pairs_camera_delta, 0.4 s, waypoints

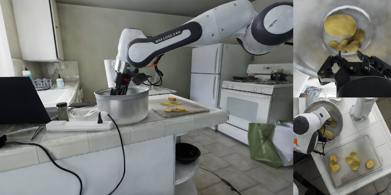R -143 38 721, -25 91 32, -25 26 -93, 69. Camera 243, -3 -98 -21

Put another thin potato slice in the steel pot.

position x=+74 y=-116 z=+30 rotation rx=-2.2 ry=+1.3 rz=-4.4 grip=+9
